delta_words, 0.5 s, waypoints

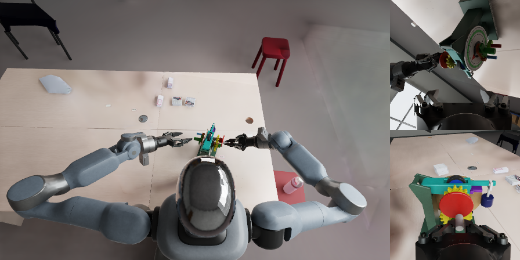R 183 1092 581, -80 55 24, 30 1 95, 15. L -31 957 546, 79 42 45, -61 45 65, 80. Camera 1247, 1 85 52, 100 -1 0

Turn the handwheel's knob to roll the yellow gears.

R right 5 up 11 away 12 tipaway 1 close 15 L near 1 tipaway 0 open 1
